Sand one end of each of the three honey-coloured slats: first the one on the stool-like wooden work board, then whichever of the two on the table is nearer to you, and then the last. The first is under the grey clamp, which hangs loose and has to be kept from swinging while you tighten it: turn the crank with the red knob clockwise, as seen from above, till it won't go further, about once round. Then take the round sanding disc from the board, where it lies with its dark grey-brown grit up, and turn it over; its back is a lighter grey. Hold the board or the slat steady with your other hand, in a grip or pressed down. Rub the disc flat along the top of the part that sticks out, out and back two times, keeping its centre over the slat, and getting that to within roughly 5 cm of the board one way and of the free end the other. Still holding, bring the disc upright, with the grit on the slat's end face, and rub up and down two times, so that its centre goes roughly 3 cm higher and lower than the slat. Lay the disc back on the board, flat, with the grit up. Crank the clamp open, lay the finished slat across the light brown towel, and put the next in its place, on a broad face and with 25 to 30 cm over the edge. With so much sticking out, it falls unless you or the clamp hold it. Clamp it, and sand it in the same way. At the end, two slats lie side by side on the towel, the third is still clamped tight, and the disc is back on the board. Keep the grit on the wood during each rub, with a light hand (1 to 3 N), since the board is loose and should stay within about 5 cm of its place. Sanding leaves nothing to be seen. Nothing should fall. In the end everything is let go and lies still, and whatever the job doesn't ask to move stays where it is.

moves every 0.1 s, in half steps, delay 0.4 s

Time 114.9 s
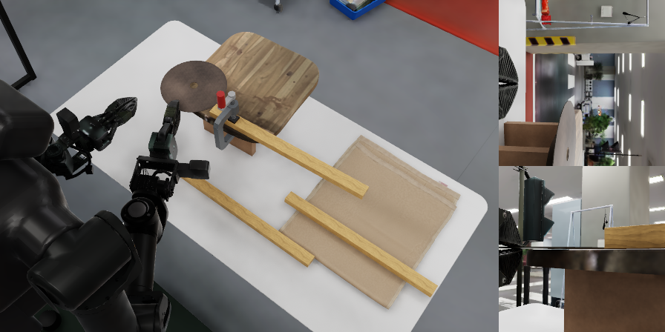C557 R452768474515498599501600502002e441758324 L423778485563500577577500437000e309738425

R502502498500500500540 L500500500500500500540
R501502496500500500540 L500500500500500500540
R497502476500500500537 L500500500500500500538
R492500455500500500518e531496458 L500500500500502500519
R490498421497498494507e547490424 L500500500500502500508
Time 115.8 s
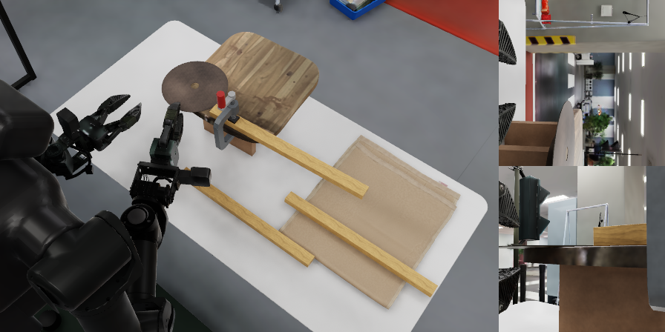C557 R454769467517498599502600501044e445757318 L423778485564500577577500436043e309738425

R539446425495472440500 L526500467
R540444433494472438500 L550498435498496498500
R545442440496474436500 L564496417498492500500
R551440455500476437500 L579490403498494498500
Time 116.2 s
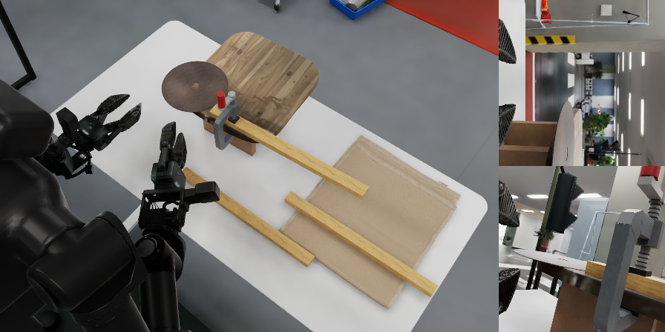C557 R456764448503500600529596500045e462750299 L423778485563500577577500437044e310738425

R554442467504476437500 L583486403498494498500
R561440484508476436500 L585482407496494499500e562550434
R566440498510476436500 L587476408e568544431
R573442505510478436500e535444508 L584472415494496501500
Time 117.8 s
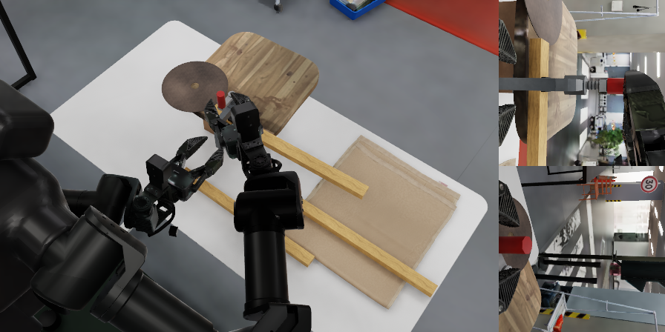C557 R484734449465517592593498536045e501721303 L481765442555508583583499445044e359759399

R496504500
hold
hold
hold
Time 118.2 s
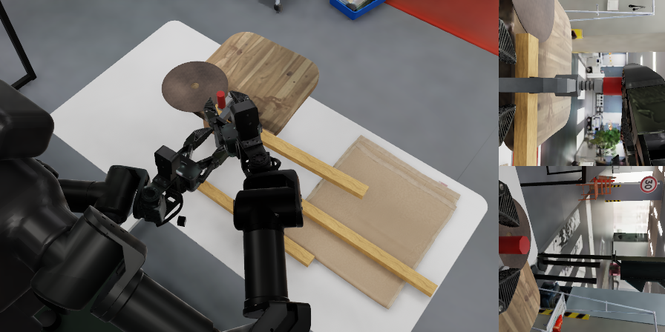C557 R483734450465517592593498536045e501722304 L483765447555506583583500445044e362758404

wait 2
R500500500500500500460 L500500498500500500460
R500500500500500500460 L500500498500500500460
R500500500500500500465 L500500500500500500465
R502500500500500500484 L500500500500500500485
R502500500500500500484 L500500500500500500487
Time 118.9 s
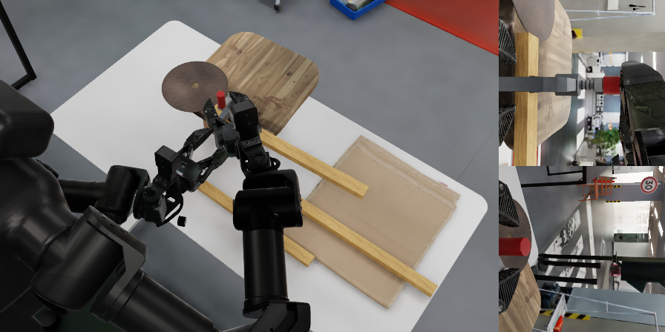C557 R483735450465517592593498536040e501722304 L484764446555506583583500445040e362758404

R502500500500500500484 L500500500500500500487
L500500500500500500487
R506500497
R511500495
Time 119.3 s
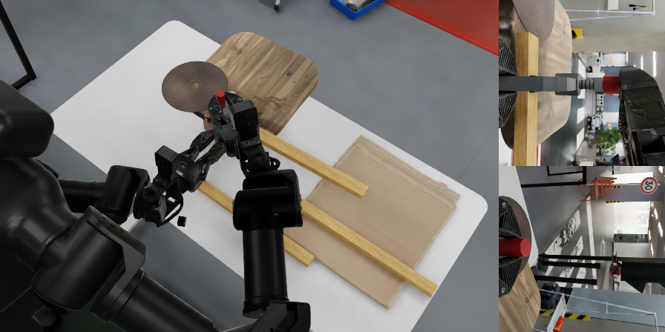C557 R483735450465517592593498536018e501722304 L484764446555506583583500445014e362758404

R523500491
R533500490 Le506494532
R544500495 Le507494537
R550500500
R556498511
R553498522
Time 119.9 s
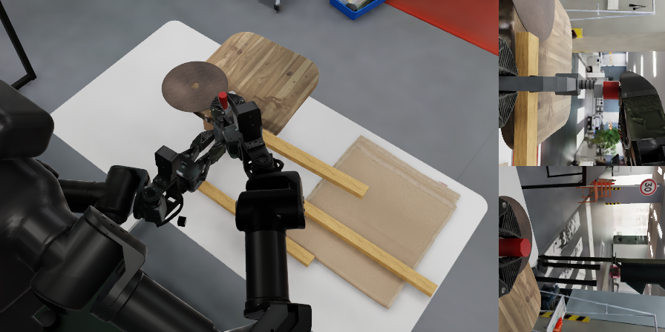C557 R484735449464517592593498537018e501721303 L484764446555507583583500445014e362758404

R536498530
R529498535 Le507494523
R517498540 Le505494526
R511498543
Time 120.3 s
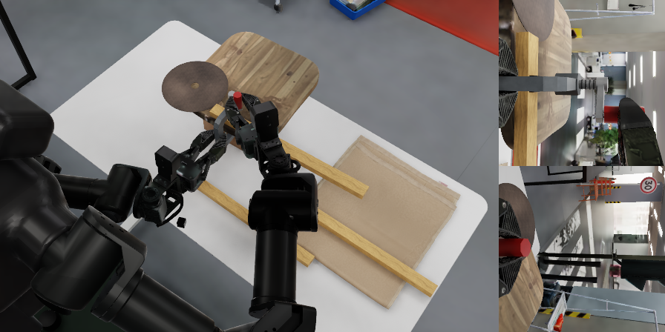C557 R494734450464517592593498537018e502721305 L484764446555506583583500445014e363758408

R500500544
R491500543
R481500539 L500502500
R474500533 L500502502
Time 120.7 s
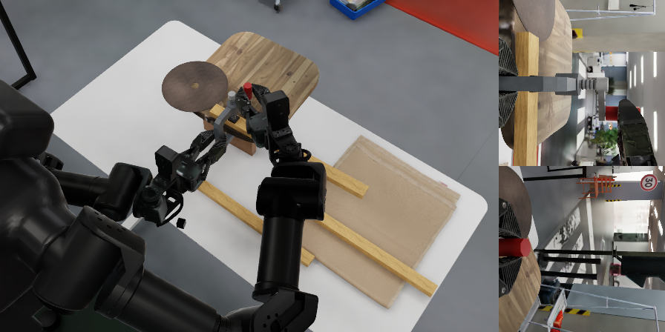C557 R498734457465517592593498536018e503723313 L484764446555507583583500445014e363757410

R467502526
R462502521e486520516 L500502500
R457502509e487518506 L500502500
R456502500 L500502500e503496512
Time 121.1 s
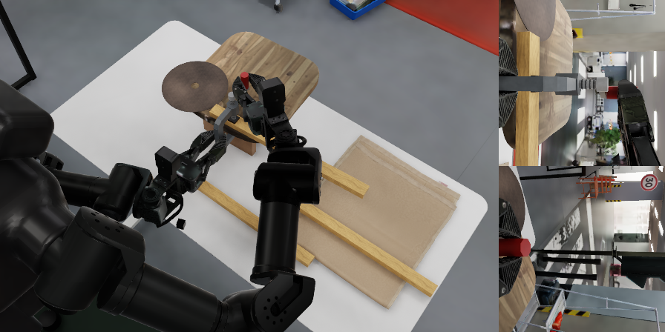C557 R496735465464517592593498536018e502726321 L484765446555507583583500445014e363757411

R456502487 L502502498e503496512
R455502479 L502502500
R462504468 L502504500
R467504462 L502504500
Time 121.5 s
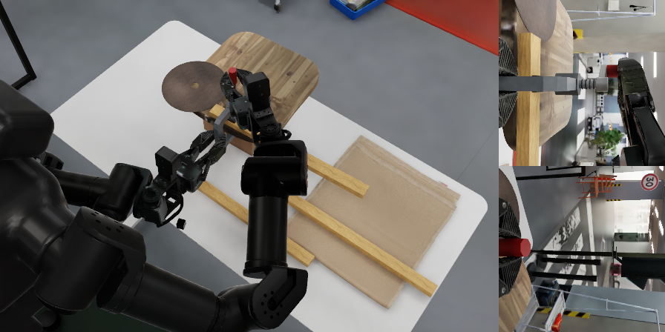C557 R489735469465517592593498536018e500728324 L484765447555507583583500445014e363757411

R480504456 L500504500
R488504455 L500504500
R500504456
R508504455 L500504502
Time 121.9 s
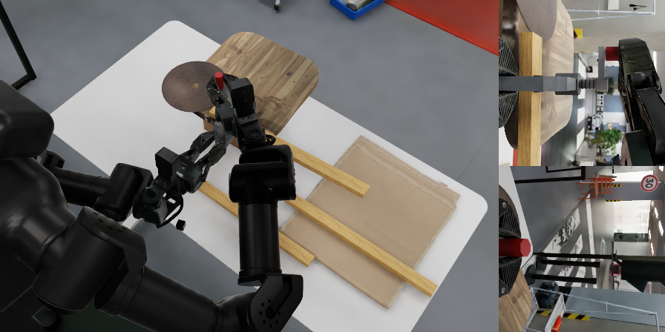C557 R481736464465517592593498536018e499729319 L484766446555507583583500445014e364757412

R518502464
R521502471
R520502479
R516502486 L500502500
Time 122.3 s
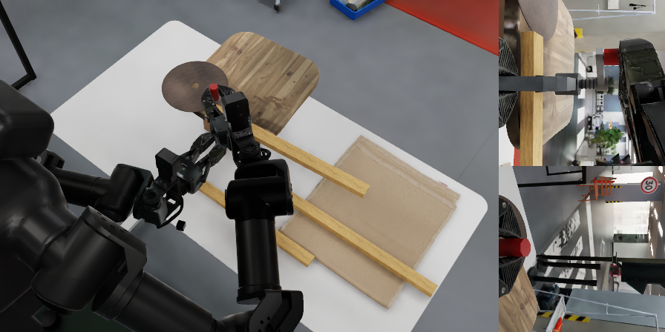C557 R479736456465517592593498536018e499727310 L484766446555506583583500444014e364757412

R511500493
R506500497
hold
hold
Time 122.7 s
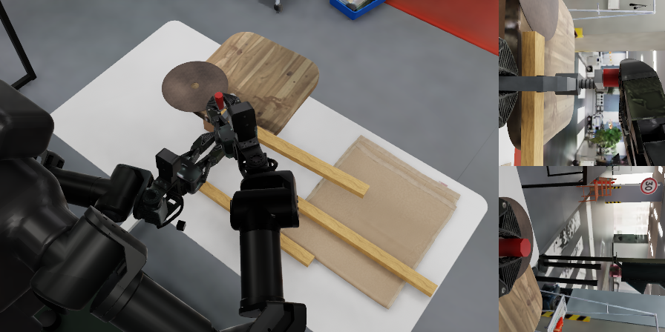C557 R482737451464517592593498536018e500725305 L484767446555506583583500444014e364757412

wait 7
R502500498500500500539
R502498498500500500539
R509496477500500500534
R512492454500500500516
R536498435487492490505
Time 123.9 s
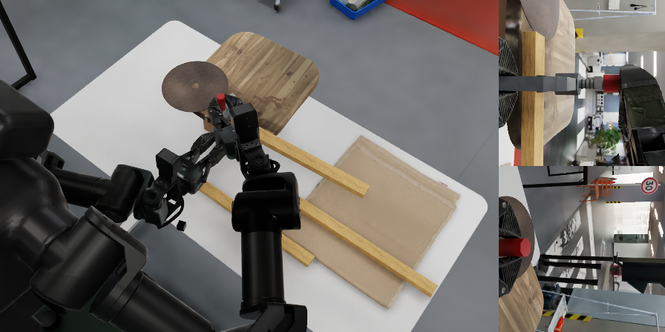C557 R483737450465517592593498536020e500724304 L484767446555507583583500445014e364757412

R553504425473486479500
R569508455462482467500
R563516486453478460500
R559510507452478458500
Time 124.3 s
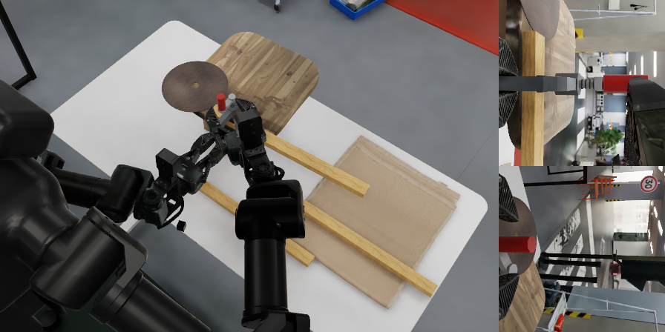C557 R486736444464519591593498537055e501720300 L484767446555507583583500445014e364757412

R556508511455476459500
R554510509453474460500
R555516507451476460500
R553518507451476460500
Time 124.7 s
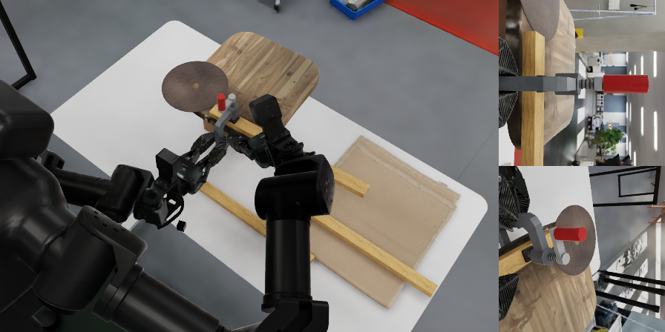C557 R497742434461550577586492550055e507709301 L484767446555507583583500445014e364757412

R555524503448476458500
R553540501453478462500
R548554500457480465500
R530570496473488479500
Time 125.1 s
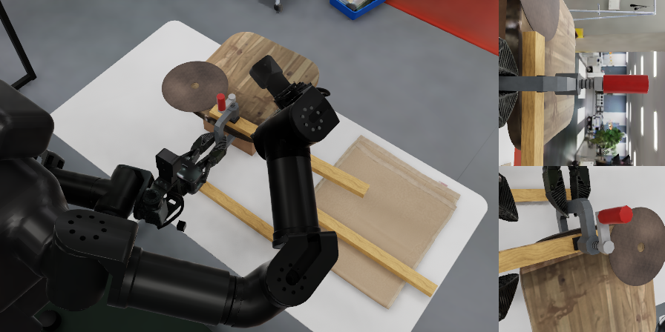C557 R510745435470583546573489568055e513701324 L484767446555507583583500445014e364757412

R510576499489494491500
R503574496
R494566497
R494536499
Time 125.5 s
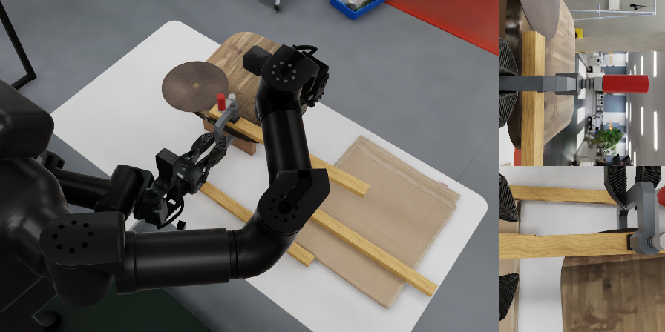C557 R521754435492599510558496582055e512693345 L484767446555507583583500445014e364757412

R496516499
R496502502
R496502500
R496502500
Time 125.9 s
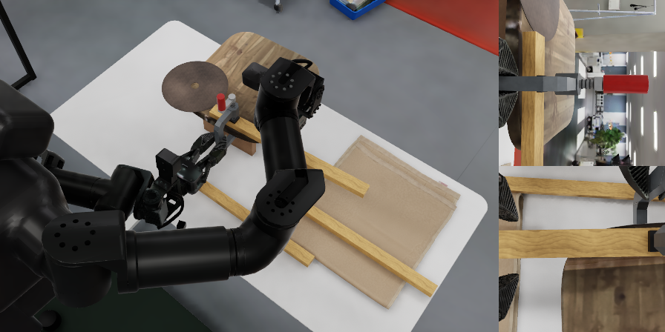C557 R523767435494600507557497582055e510697348 L484767446555507583583500445014e364757412

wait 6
R500500498500500500460
R501498496500498500460
R504498498500498500460
R506498497500500500472
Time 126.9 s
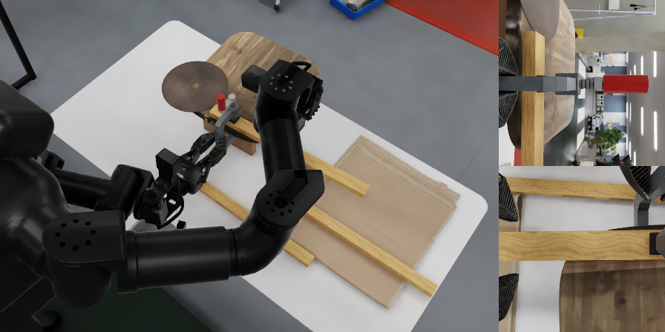C557 R522768435494600507556497583055e510697348 L484767446555507583583500445014e364757412

R504498498500500500472
R504498498500500500472
R505496495 L500490500
R509494493 L500482500
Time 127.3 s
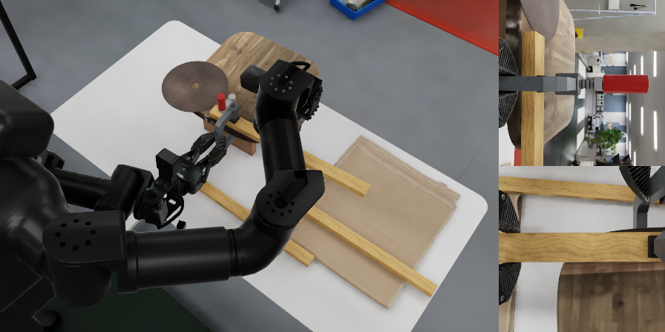C557 R522768435494600507555497583030e510697348 L484767446555507583583500445014e364757412

R526494483 L498482502
R541494475 L499490504
R567494457 L500494504
R578492450 L500494504
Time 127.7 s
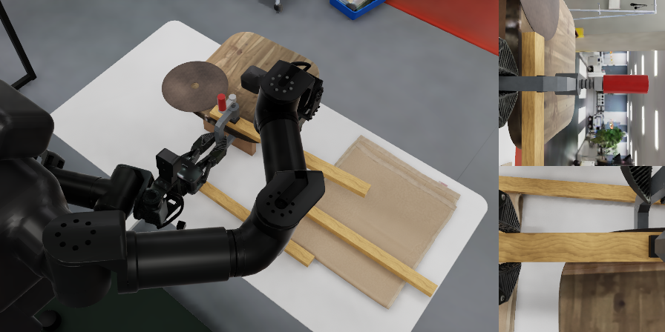C557 R523768434494600507555497583030e511697347 L484766446555507583583500444014e364757412

R593492440 L500494504
R599492437 L500494504
R608494432 L500496502
R612494430
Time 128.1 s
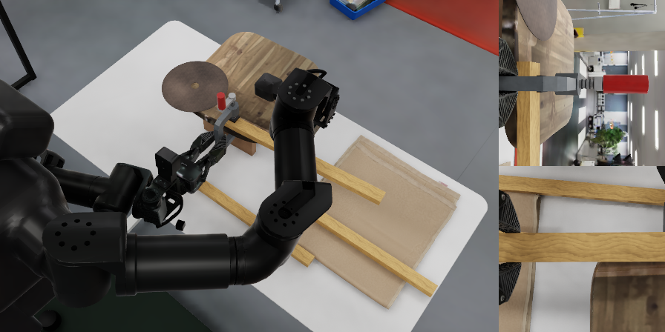C557 R532768427494600507554498584030e512696342 L484765446555507583583500444014e364757412

R612496426
R612496426
R569532421500506502490
R526566420498508502490
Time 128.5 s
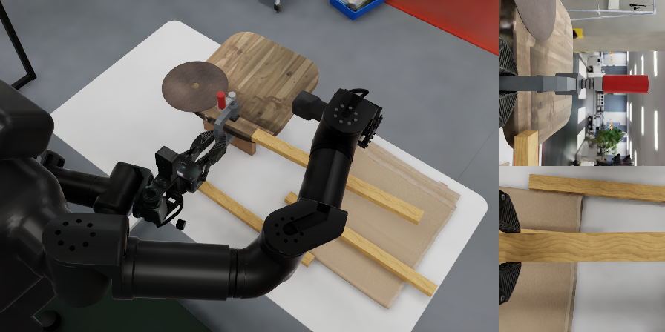C557 R552767414494600506554498584030e514695336 L484765446555507583583500445014e364757413

R486594421496506502490
R468602425498506502490
R460614438
R461622448496502502490
